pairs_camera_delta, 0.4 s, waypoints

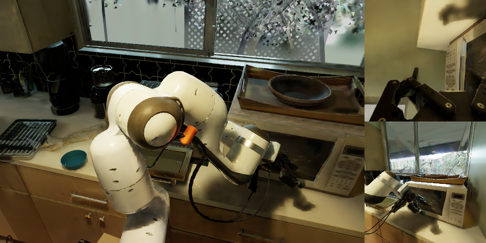R 422 201 941, 84 51 19, 11 -50 86, 88. Camera 862, 0 -83 -56

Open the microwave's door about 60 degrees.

position x=+19 y=-42 z=-4 rotation rx=+12.0 ry=-0.3 rz=-6.5
